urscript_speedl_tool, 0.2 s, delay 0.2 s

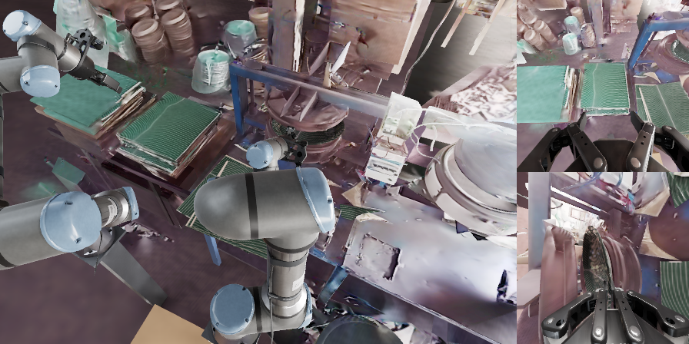R 141 808 775, 45 54 71, -17 83 -53, 10. L -498 599 826, 20 88 44, 89 2 -46, 88. Camera 1061, 0 79 61, 100 0 0

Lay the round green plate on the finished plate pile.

speedl(in_tool([0.000, 0.001, -0.055, 0.19, 0.21, 0.28]), a=5) # right
rq_move(255) # right
speedl(in_tool([0.000, 0.000, 0.000, 0.00, 0.00, 0.00]), a=5) # left
rq_move(0) # left
